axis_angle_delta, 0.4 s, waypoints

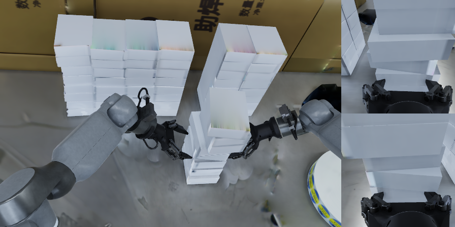R 529 -162 104, 0 82 -58, 100 -1 -1, 89. L 529 -55 106, 0 -82 -58, -100 0 0, 89. Camera -4 202 1010, 58 -19 -79, -11 -98 15

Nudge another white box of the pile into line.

right position: 0.0 -2.4 0.7; rotation: 0.30 -0.42 0.86 0.6
left position: 0.6 0.9 0.6; rotation: -0.65 -0.71 -0.28 0.4
